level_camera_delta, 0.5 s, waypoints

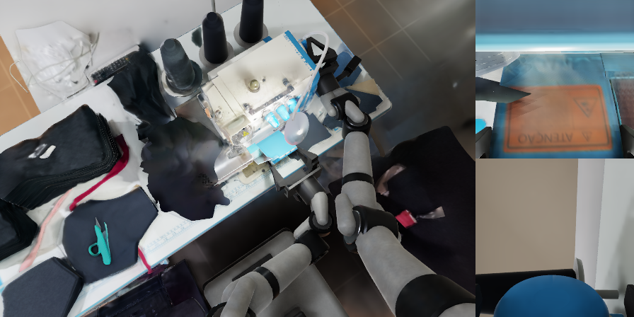R 186 759 465, -41 -1 91, -1 100 1, 83. L 116 783 180, -54 23 81, -83 1 -56, 76. Camera 842, 0 98 22, 100 0 0

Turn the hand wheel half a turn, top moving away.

R500499500500500500482 L502505497498500499497
